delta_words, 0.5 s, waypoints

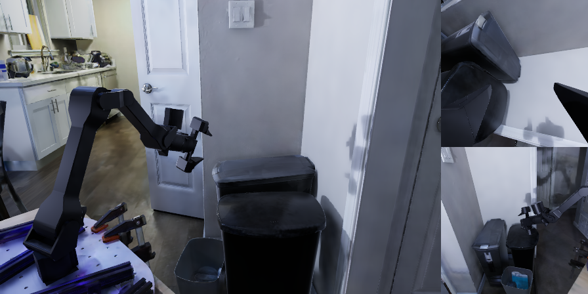R -60 334 984, 58 36 73, 36 -92 16, 86. Camera 454, -1 32 95, 100 2 0

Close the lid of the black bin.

R left 7 up 13 near 15 tipnear 1
